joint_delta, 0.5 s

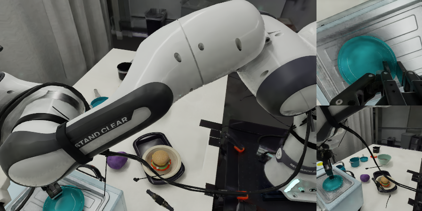R joints 36 43 -12 -72 9 113 141, 662 341 225, 0 0 -100, 89 -46 0, 17. Camera 327 517 751, 21 -73 -65, -96 -28 0

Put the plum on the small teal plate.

R500499501493499509495519
